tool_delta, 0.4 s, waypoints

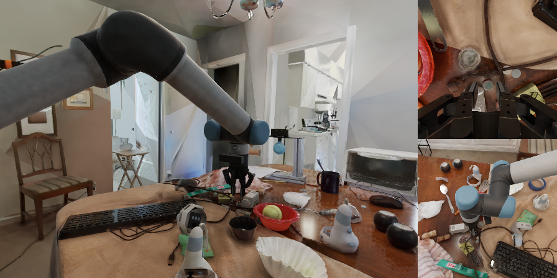R 120 280 794, 0 100 0, -84 0 54, 28. Camera 354, 0 9 100, 100 -2 0

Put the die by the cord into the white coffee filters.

R490502501500500510499
